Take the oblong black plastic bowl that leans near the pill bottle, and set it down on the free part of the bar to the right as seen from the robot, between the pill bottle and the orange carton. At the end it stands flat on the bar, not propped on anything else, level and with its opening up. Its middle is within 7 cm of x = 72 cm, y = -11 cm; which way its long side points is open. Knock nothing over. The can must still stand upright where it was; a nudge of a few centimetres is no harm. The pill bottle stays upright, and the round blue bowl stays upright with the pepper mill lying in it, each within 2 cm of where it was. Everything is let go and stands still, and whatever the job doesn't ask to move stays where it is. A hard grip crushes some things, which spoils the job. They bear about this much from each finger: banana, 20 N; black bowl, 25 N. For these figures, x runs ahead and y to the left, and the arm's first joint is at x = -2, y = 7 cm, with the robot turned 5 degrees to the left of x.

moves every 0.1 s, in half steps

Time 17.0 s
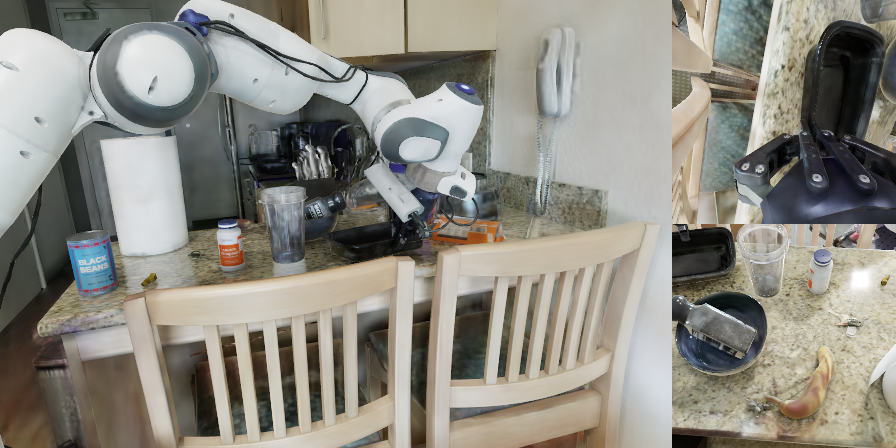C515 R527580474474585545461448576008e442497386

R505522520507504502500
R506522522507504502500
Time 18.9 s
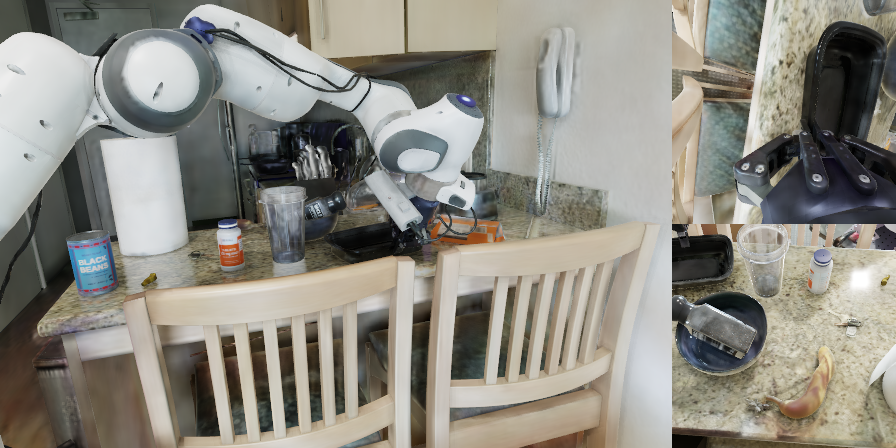C515 R527582476473583549463445574008e443499387

R506508500500500500518
R506508500500500500518
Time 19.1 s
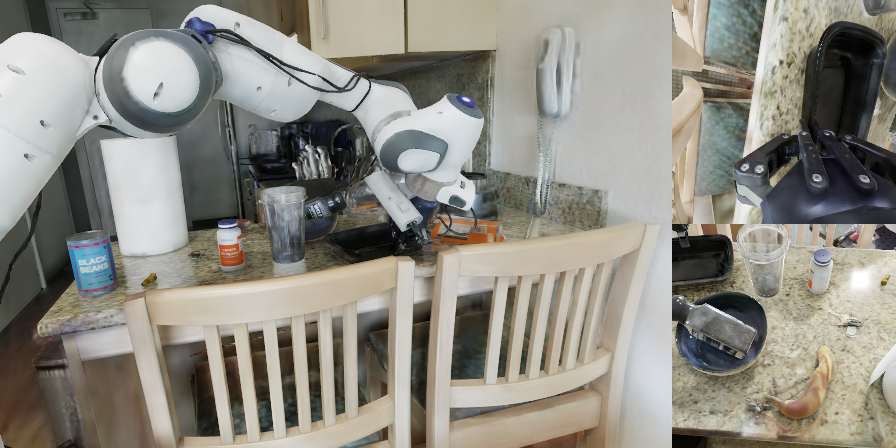C515 R527583476473583548463445575015e443499387

R506506500500500500516
R504494502500498500507
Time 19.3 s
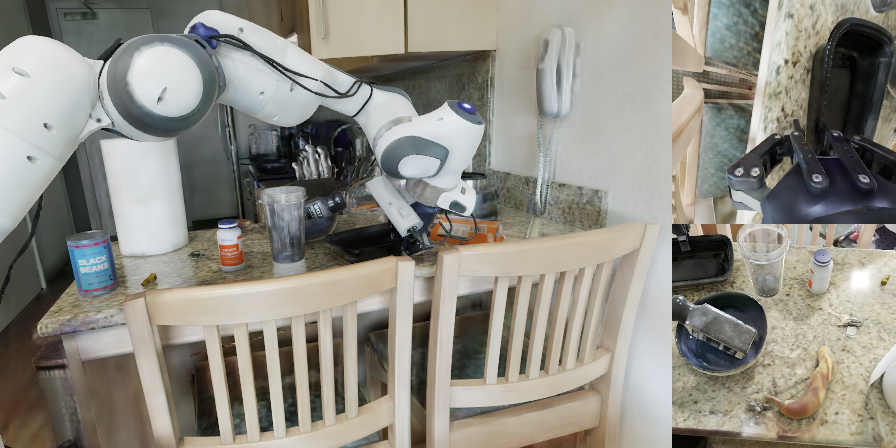C515 R528585476473583548463445575026e444500387

R506474497
R503466492
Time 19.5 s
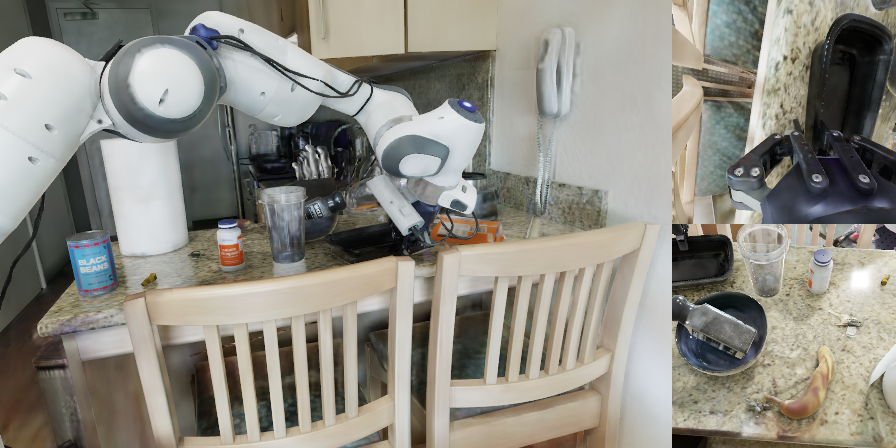C515 R529584477474583549463445574026e444500387

R505446482
R504430472
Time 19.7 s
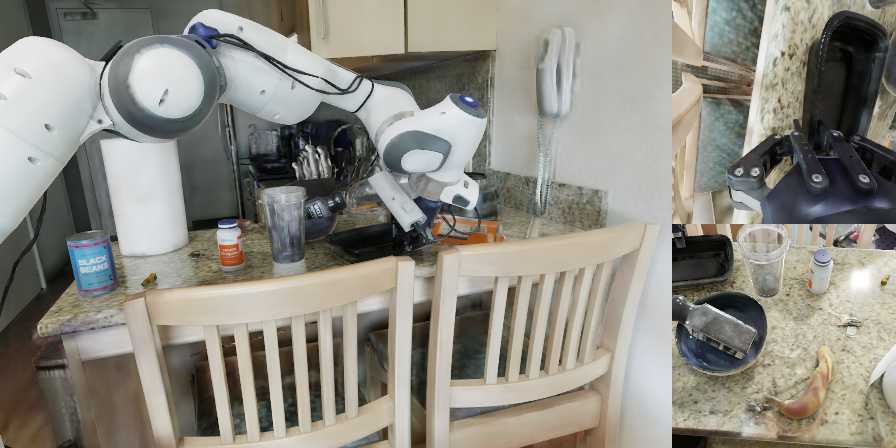C515 R530581477474583549462444574026e444500387

R506408462
R508390452
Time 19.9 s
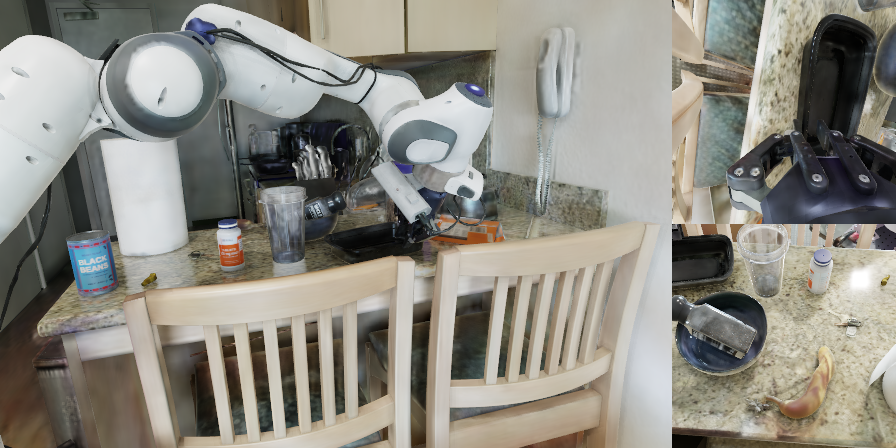C515 R531576475474582550461443573026e444499385

R507378445
R507374442493502504500
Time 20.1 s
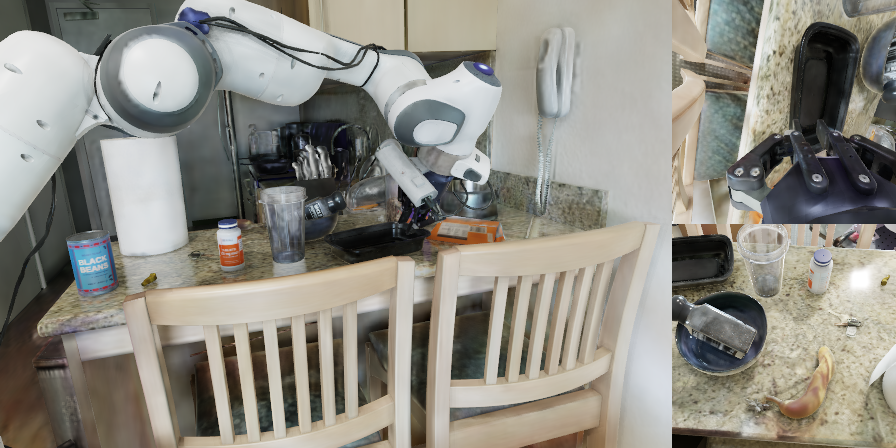C515 R533567473474582551461442572026e445498383

R501410453491502502500
R493448466491502502500
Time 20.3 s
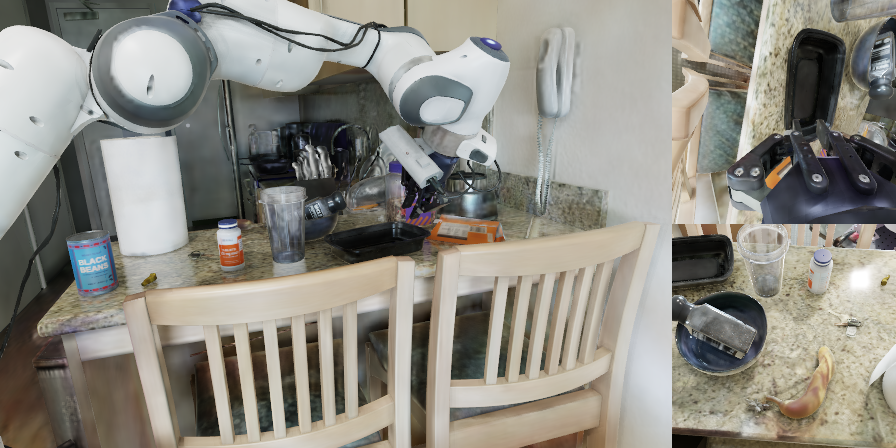C515 R534560470474582552461442572026e445497382

R487480477490502504500
R484494482490502504500
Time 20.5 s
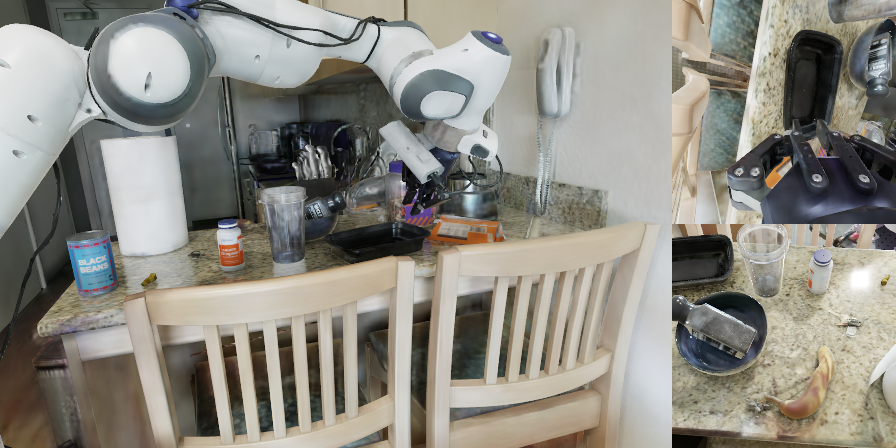C515 R534558470474581552461442571026e444496381

R487496482490502504500
R487496482490502504500
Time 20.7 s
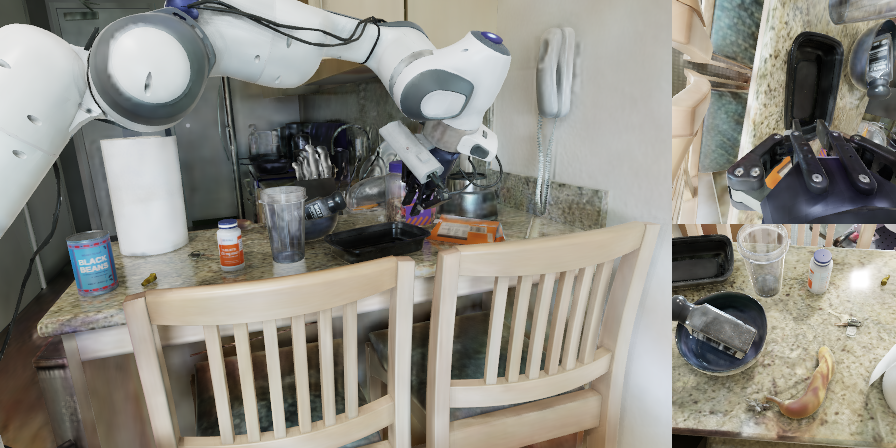C515 R534559469474582551461443572026e444496381

R488494487491502502500
R491492490493502501500
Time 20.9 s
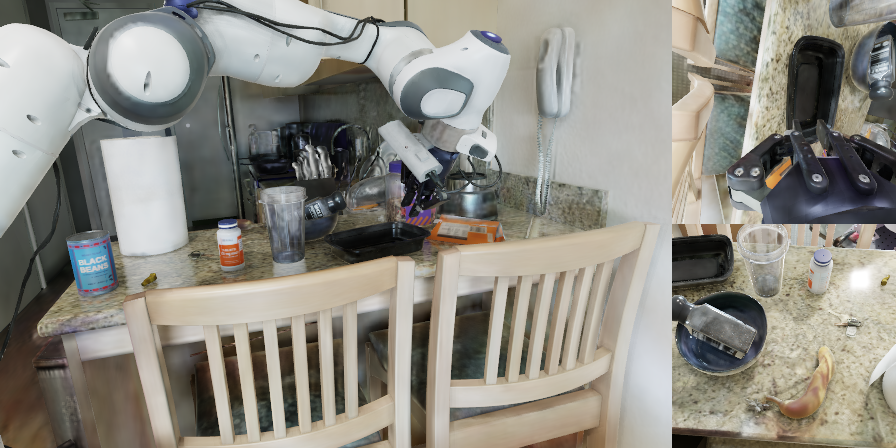C515 R533559468473583549462444574026e444496381

R495492494
R496494496
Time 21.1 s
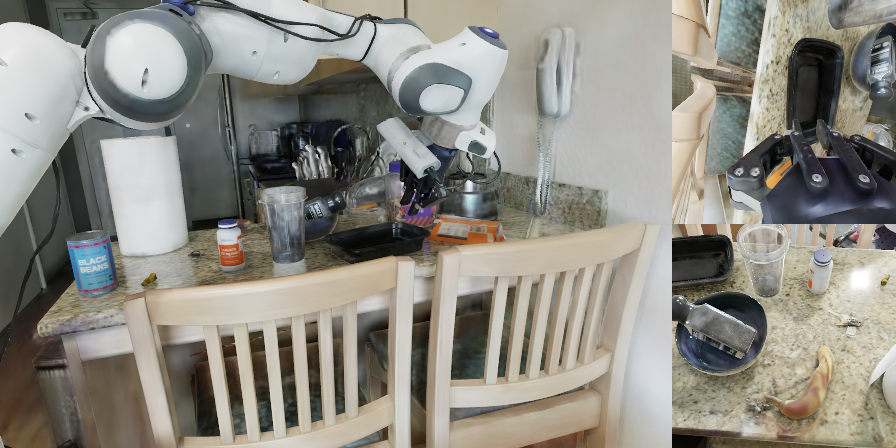C515 R533558468473584548462445575026e444496382

hold
hold
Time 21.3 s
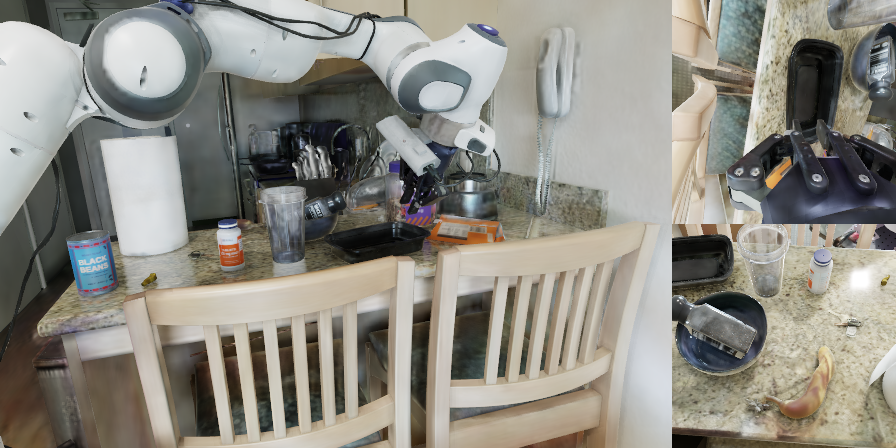C515 R533558468474584548463445575026e443495382

R499504499
R497504500
hold
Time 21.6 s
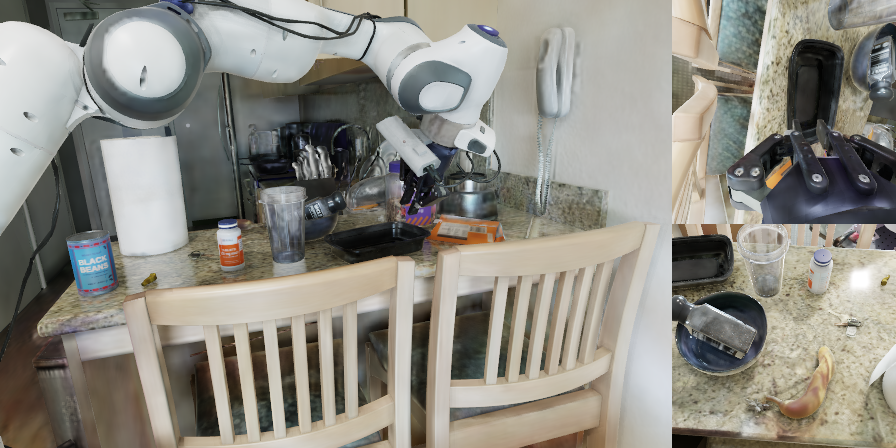C515 R533558468473584548463445575026e443495382

hold
hold
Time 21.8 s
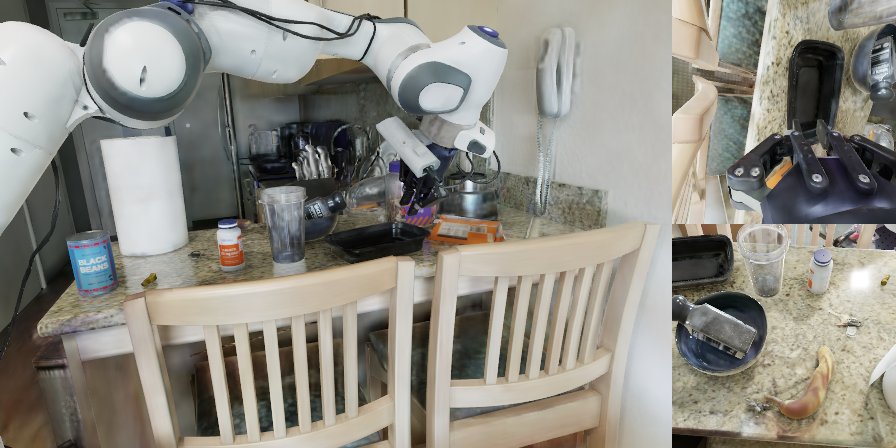C515 R533558468473584548463445575026e443495382

hold
hold
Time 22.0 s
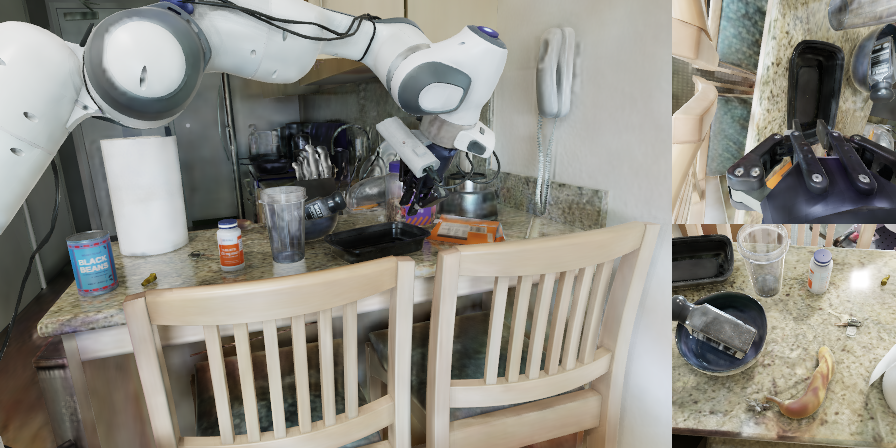C515 R533558468473584548463445575026e443495382

hold
hold
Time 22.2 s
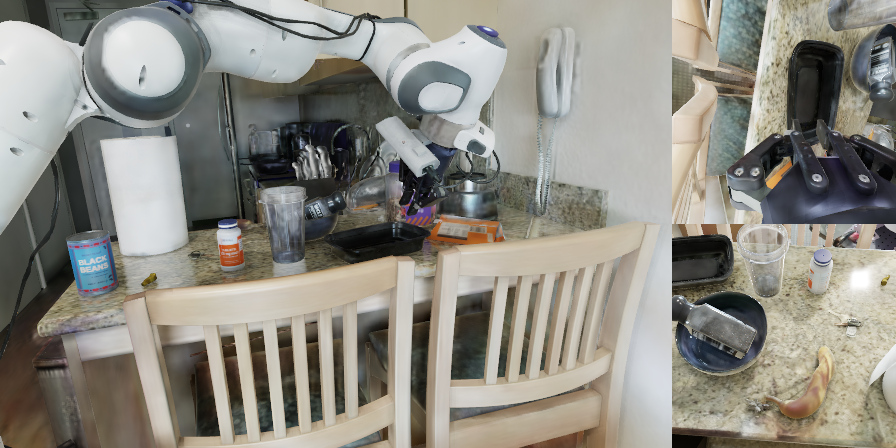C515 R532558467473584548463445575026e443495382

hold
hold
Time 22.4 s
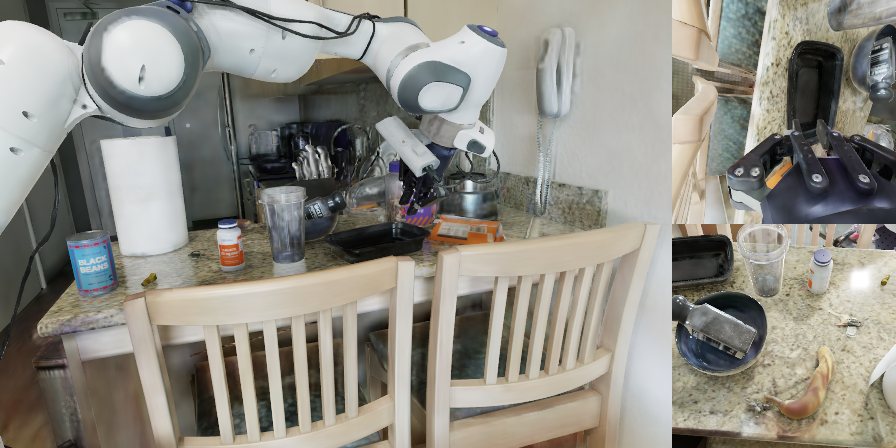C515 R532558467473584548463445575026e443495382

hold
hold
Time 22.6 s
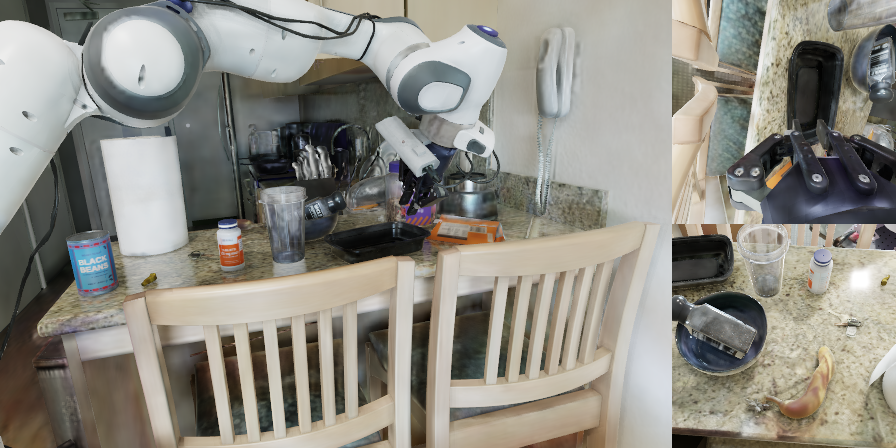C515 R532558467473584548463445575026e443495381

hold
hold
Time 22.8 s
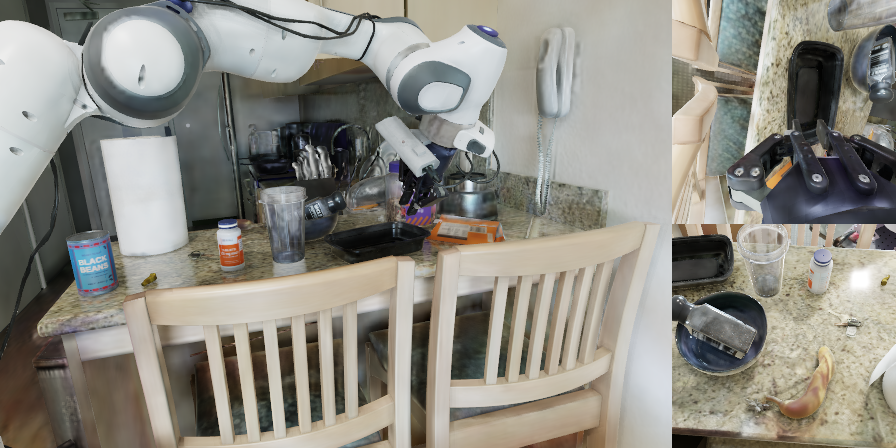C515 R532558467473584548463445575026e443495382

done
